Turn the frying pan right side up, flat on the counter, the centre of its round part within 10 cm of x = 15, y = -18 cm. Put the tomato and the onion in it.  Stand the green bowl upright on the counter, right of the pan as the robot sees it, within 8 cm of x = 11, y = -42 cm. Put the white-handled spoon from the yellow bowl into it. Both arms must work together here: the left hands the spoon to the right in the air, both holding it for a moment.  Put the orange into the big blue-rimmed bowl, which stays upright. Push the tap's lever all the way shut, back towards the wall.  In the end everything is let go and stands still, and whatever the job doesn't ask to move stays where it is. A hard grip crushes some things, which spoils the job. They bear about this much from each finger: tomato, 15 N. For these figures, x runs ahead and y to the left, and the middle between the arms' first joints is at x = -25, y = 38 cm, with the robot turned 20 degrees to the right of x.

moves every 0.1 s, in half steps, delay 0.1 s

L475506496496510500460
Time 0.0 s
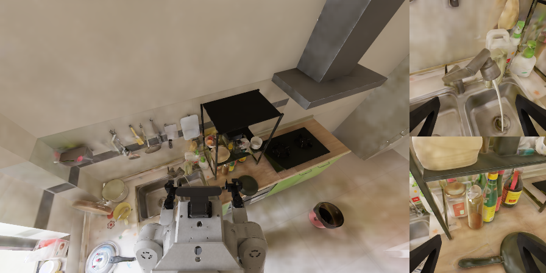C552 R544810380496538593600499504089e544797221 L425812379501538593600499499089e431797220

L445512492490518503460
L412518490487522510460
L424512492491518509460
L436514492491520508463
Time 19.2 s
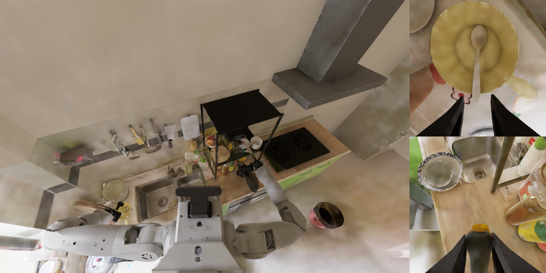C552 R561817397432574500501501600028e620766292 L302856323485597519590521463031e326705268

R593406540501534502490
R599406541500536500490
R577420530506536506490
R541448516508524507490
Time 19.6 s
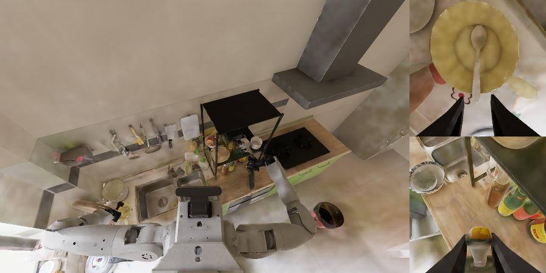C552 R579800405433573517526501597028e627759288 L302856323485597519590521463031e326705268

R524460507510522510490
R516472500505518509490
R504474500510516513490
R498482501511514512490
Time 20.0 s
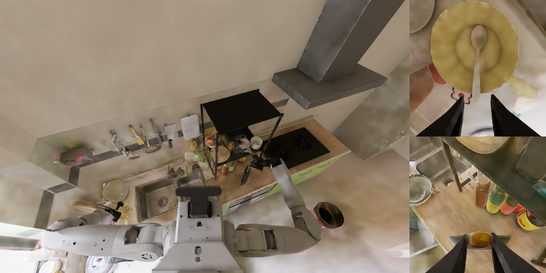C552 R585796406434568530541499591028e630757281 L302856323485597519590521463031e326705268

R488478500516516516490
R485482494512512514490
R479486491515514519490
R482486492514512517490
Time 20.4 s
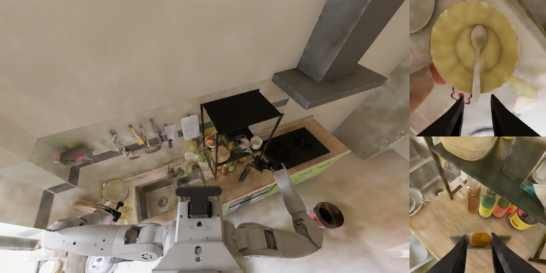C552 R586795405434561543552496585028e628760273 L302856323485597519590521463031e326705268

R477484492520522523490
R474484490524526526490
R481480490520522523490e450558443
R473488485522522527490e440562446
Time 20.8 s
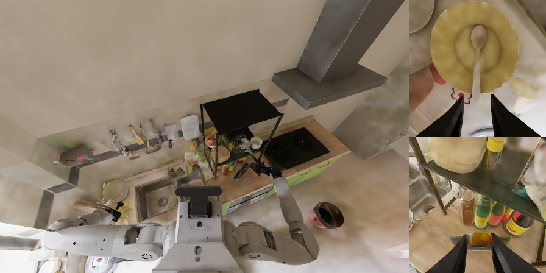C552 R583795404436547560566494575028e622769262 L302856323485597519590521463031e326705268

R472484486522522527490
R483476494521520521490
R484472493524522523490
R483466494527522524490e423554456
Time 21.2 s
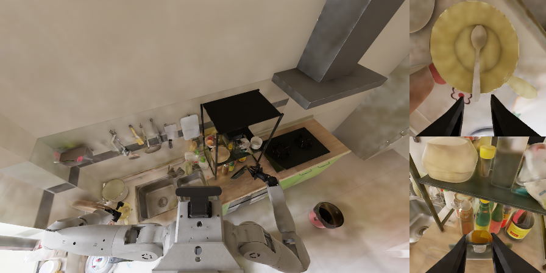C552 R579798400440533573577497564028e610780251 L302856323485597519590521463031e326705268

R485466494528526526490e416556456
R483474494521518521490
R483476494516510516490
R494468501514504508490
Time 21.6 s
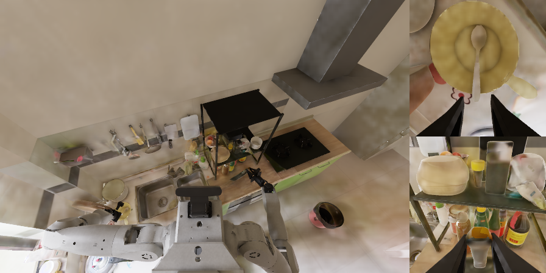C552 R577799398449518584586502552028e597788244 L302856323485597519590521463031e326705268

R503460510513504502490
R503460510510502501490
R502462508510500501490
R502466508510500501490
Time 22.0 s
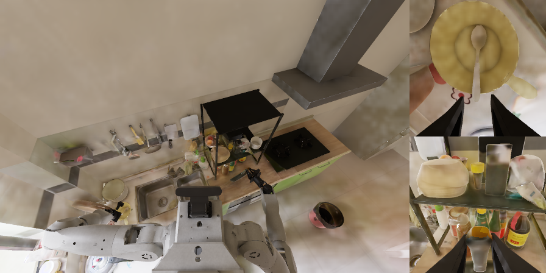C552 R576798398451515586587502550028e595789242 L302856323485597519590521463031e326705268

R502466508508500502490
R499472507508500502490
R498480505
R501492502
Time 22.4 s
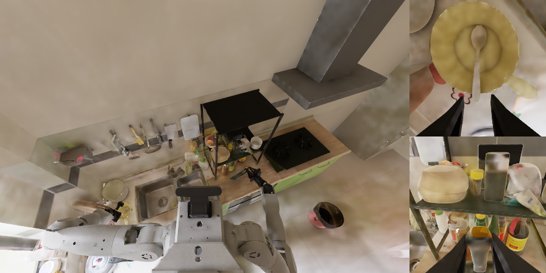C552 R576795398451512586587501550028e595789243 L302856323485597519590521463031e326705268

hold
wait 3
R508522486
R515542473
R533552445
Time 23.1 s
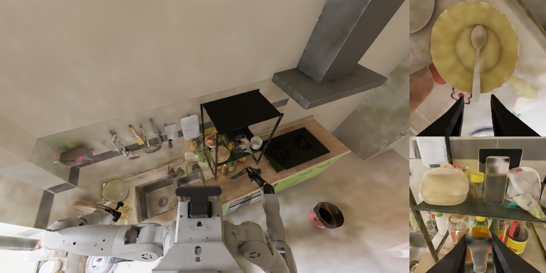C552 R577795397450510586586500550028e595789241 L302856323485597519590521463031e326705268

R545550424
R550542413
R547546412
R544548416493500499490
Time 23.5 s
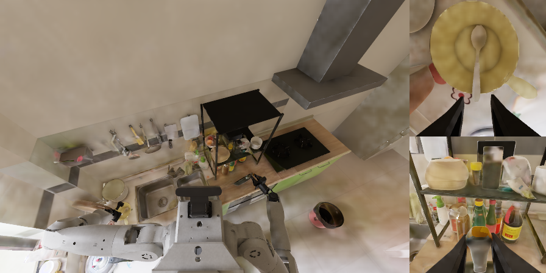C552 R586801384450509586587499550028e594785230 L302856323485597519590521463031e326705268

R546558415490500499490
R545568413489500497490
R545574413487502498490
R546578415487502498490e471490452
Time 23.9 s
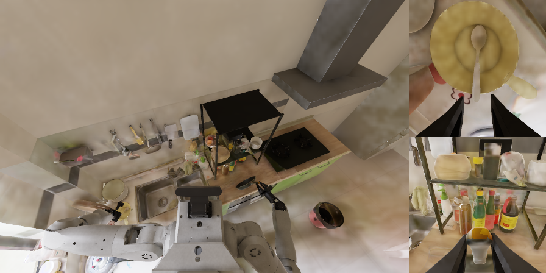C552 R594805371449508586586498551028e594780221 L302856323485597519590521463031e326705268

R546582415487502498490e466496459
R542590419487502498490
R538598421485502497490
R542618424480504497490e471508484
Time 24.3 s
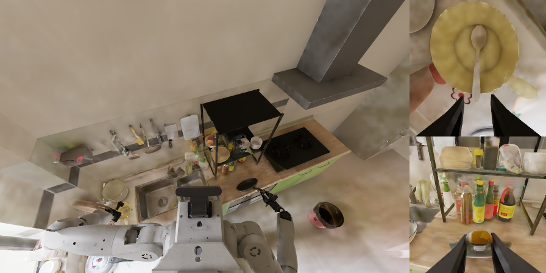C552 R602813356449508586586497551028e589779213 L302856323485597519590521463031e326705268

R537632427480502497490e467518498
R523640443483504498490
R511644462482502496490
R502636476483500498490
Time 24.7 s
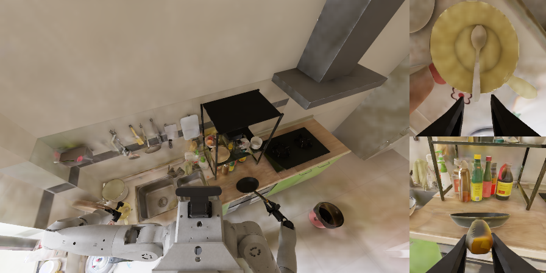C552 R610833344451514586587497550028e585781213 L302856323485597519590521463031e326705268

R499628487485498497490
R496610493487498498490
R494596497487500498490
R492588498487500498490
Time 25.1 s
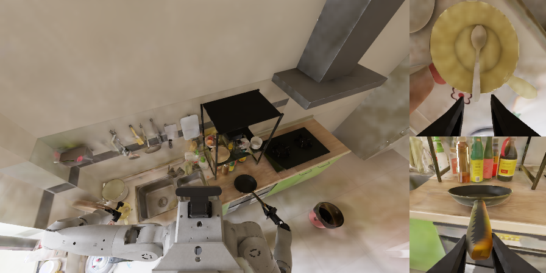C552 R611857342452520585587498549028e583787222 L302856323485597519590521463031e326705268

R489586497487498501490
R488582500487498501490
R490580499487500498490
R491568496490500499490
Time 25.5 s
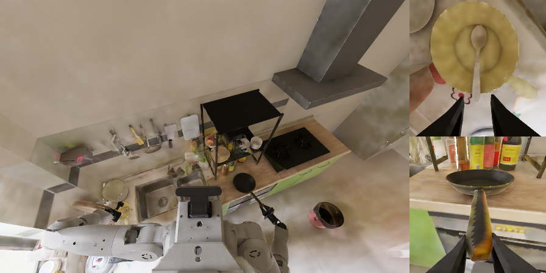C552 R610869344452524585587499549028e583791230 L302856323485597519590521463031e326705268

R490556494490498499490
R492538493491498500490
R491526489491498500490
R492522486491498500490
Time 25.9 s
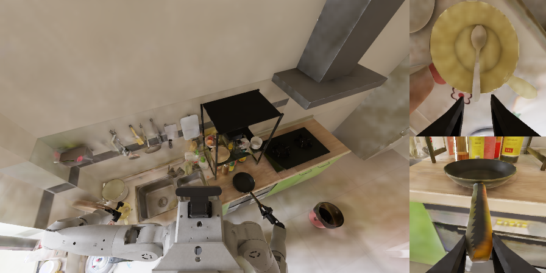C552 R610875345453525584587498549028e582793234 L302856323485597519590521463031e326705268

R494522485491498500490
R494520485491500500490
R493522483491500500490
R492518486494498501490
R495512491
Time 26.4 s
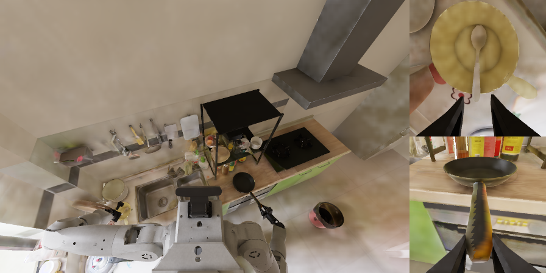C552 R610876345453526584587499549028e582793235 L302856323485597519590521463032e326705268

R496506493
R496504493
R498504497
hold
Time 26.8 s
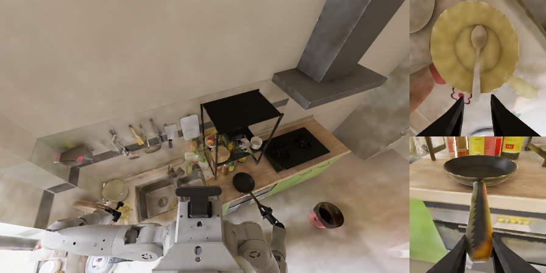C552 R610877345453527584587499549028e582793235 L302856323485597519590521463032e326705268

hold
hold
hold
R497500499500500500515
R498500501500500500515
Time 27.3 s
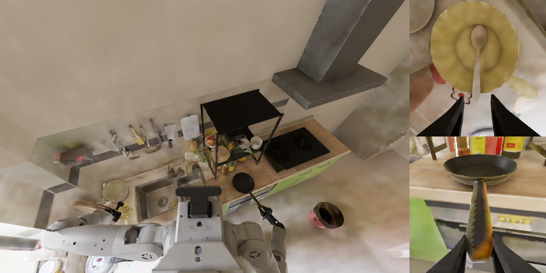C552 R610877344452527584587500550028e582793235 L302856323485597519590521463032e326705268

R500500500500500500513
R506498503
R505498502
R505498502
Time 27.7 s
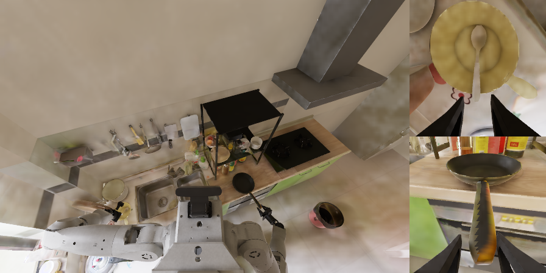C552 R608878344451528583586500551041e582793235 L302856323485597519590521463032e326705268

hold
R503480496
R505460493
R500442484
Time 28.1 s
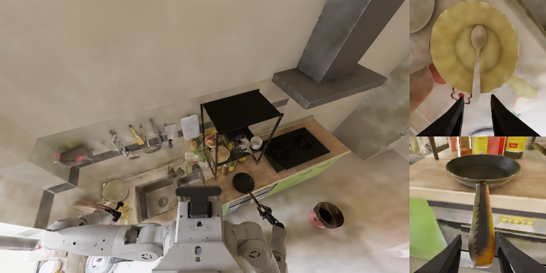C552 R608875344451527583586500551041e582792232 L302856323485597519590521463032e326705268

R494438476496500497500
R462444478493496492491
R435454482492492491491
R399468488489488485495
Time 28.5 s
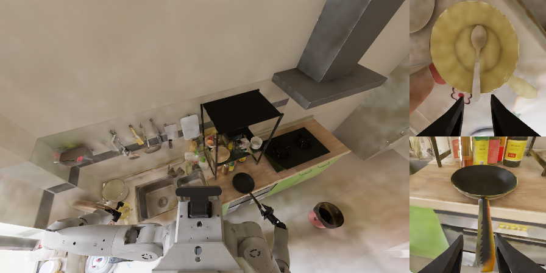C552 R606863342452531582586498551034e582787221 L302856323485597519590521463032e326705268

R373482491488486482500
R361484493488486484500
R368480494488486484500
R371480494488486482500
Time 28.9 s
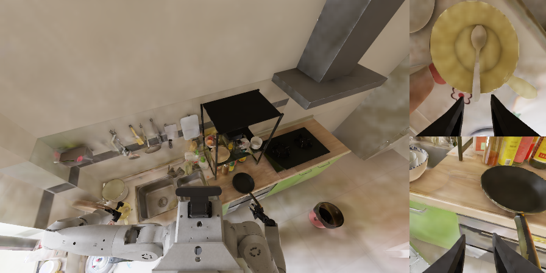C552 R581859341450544574580491559032e578783211 L302856323485597519590521463032e326705268

R372478496488486482500e462496473
R371478499488488482500e461502480
R370478502489490481500
R369476500489488481500
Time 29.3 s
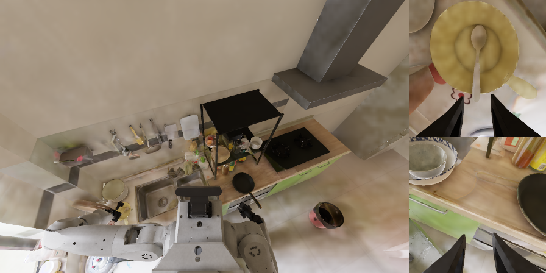C552 R555857341451559564572487568032e572782206 L302856323485597519590521463032e326705268

R376476500489488481500
R376482503489486481500
R373484507489486481500
R382490514488486479500
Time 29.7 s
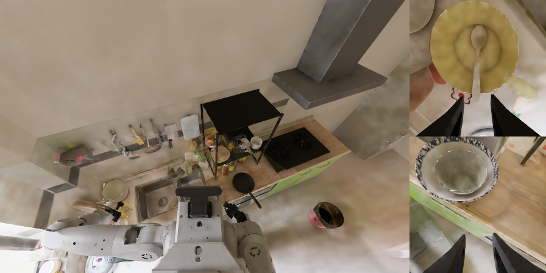C552 R528855338455572552563484576032e568784207 L302856323485597519590521463032e326705268

R388500512488486479500
R408506515490488483500
R428508515493490483500
R450508509493494488500
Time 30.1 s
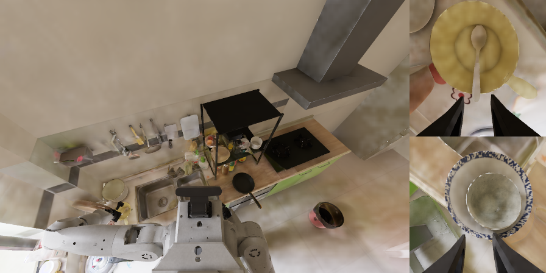C552 R507855339460581543553483583032e565790215 L302856323485597519590521463032e326705268

R466508510495496491500
R482504505
R497502502
hold
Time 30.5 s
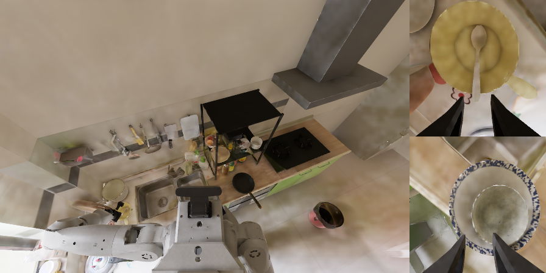C552 R499856341464585539549482585032e563795222 L302856323485597519590521463032e326705268

R501502497
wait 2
R490526506
R477550513
R471558518
R471546526
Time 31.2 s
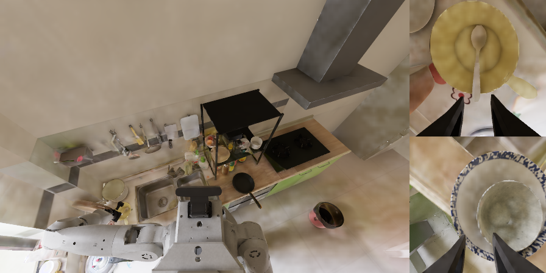C552 R498864341465586537549483585032e560796223 L302856323485597519590521463032e326705268

R476540527
R478538526
R480534522
R483528519
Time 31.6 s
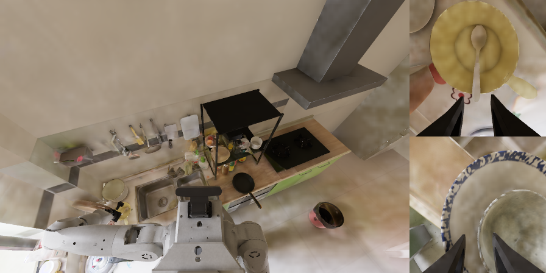C552 R494872345465586537549483585032e555799228 L302856323485597519590521463032e326705268

R489512513
R494504506
R497500502
R497500502
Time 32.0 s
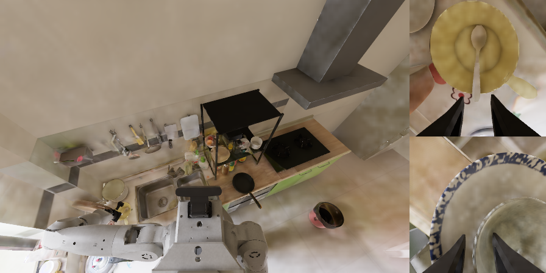C552 R492875347465586538550482585032e553800230 L302856323485597519590521463032e326705268

R497498502
R497498502
hold
R497500499500500500468
R498500501500500500468
R498500501500500500484
R500502496498500501493
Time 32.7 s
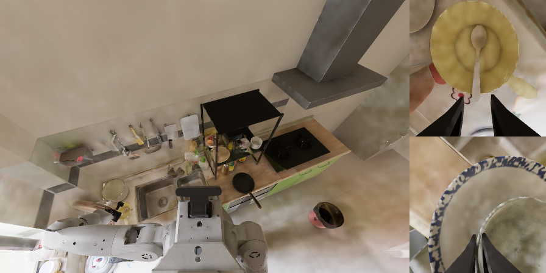C552 R492874348465585539549481585008e553800230 L302856323485597519590521463032e326705268

R500502496498500501494
R501502497500500500494
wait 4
R500474500
R500446500
R500418500
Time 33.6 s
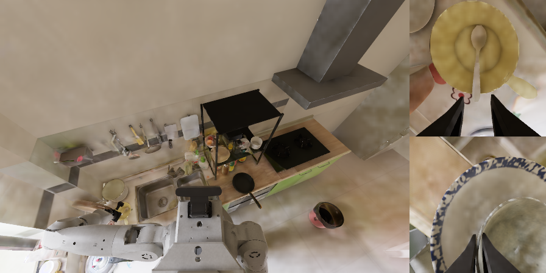C552 R491872347465586538550483585007e553800230 L302856323485597519590521463032e326705268

R501402506
R521400521506502499494
R533404527506504499494
R573438549507508496494e509500504
